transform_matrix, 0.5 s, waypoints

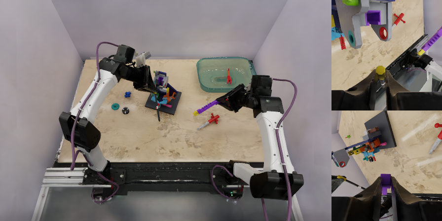R 284 -230 255, 62 35 -71, -50 -52 -69, 16. L 335 64 264, 21 -71 -68, -26 -70 66, 13. Camera -155 12 954, 48 0 -87, 0 -100 0
right matrix: 0.611 -0.498 0.616 0.284 -0.778 -0.523 0.349 -0.230 0.148 -0.692 -0.707 0.255; gripper: 0.016
left matrix: 0.942 -0.263 0.206 0.335 -0.042 -0.705 -0.708 0.064 0.332 0.659 -0.675 0.264; gripper: 0.013

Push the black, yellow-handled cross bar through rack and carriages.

right matrix: 0.743 -0.013 0.669 0.306 -0.481 -0.706 0.520 -0.177 0.465 -0.708 -0.531 0.325; gripper: 0.000
left matrix: 0.930 -0.293 0.221 0.343 -0.039 -0.678 -0.734 0.054 0.365 0.674 -0.642 0.272; gripper: 0.000
